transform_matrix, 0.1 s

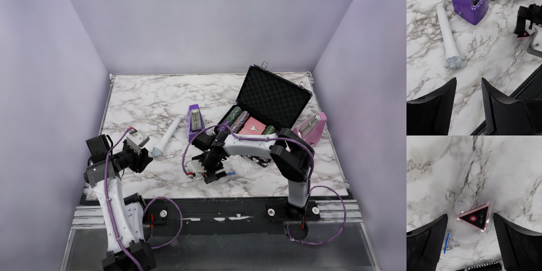R 174 16 18, -17 28 -95, 88 48 -2, 73. L 185 263 179, 63 -57 -53, -67 -74 0, 39. Camera -171 60 941, 50 -1 -87, -2 -100 0
right matrix: -0.449 0.877 -0.170 0.174 0.832 0.480 0.279 0.016 0.327 -0.016 -0.945 0.018; gripper: 0.073
left matrix: 0.391 -0.673 0.628 0.185 -0.357 -0.740 -0.570 0.263 0.848 -0.001 -0.529 0.179; gripper: 0.039

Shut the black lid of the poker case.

right matrix: -0.329 0.934 -0.138 0.187 0.864 0.356 0.355 -0.004 0.381 -0.002 -0.925 0.109; gripper: 0.074
left matrix: 0.389 -0.673 0.629 0.185 -0.358 -0.740 -0.570 0.263 0.849 -0.003 -0.529 0.179; gripper: 0.040
